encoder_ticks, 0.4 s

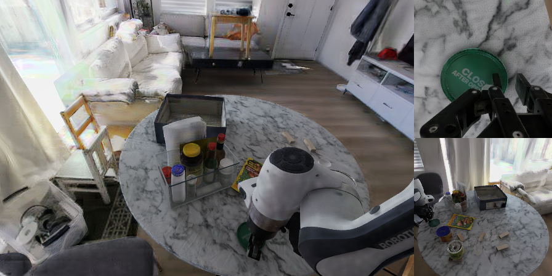R joints 2 21 16 -137 -16 158 2, 463 173 28, 0 -1 -100, -50 87 0, 25. Camera 370 452 604, 59 -51 -63, -62 -78 6
2075,2286,2231,485,1872,3850,2067,25

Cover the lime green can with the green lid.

2080,2316,2224,505,1866,3858,2070,26
